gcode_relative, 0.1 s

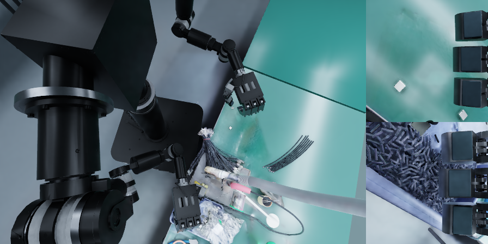R 317 -445 18, -8 -16 -98, 29 94 -18, 14, tips -113 -72 125, -91 -88 120, -67 -106 120, -45 -125 114. L 453 88 103, 0 12 -99, 92 -38 -5, 31, tips -112 68 129, -100 102 127, -78 123 128, -54 140 120. Base. Camera 253 -315 920, -6 31 -95, 98 19 0

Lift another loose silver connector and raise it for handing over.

T1 G91 G1 X0.1 Y-0.5 Z-0.4 A0.8 B-0.7 C0.2 S13.3
T2 G91 G1 X0.0 Y0.0 Z0.0 A0.0 B0.0 C0.0 S30.4
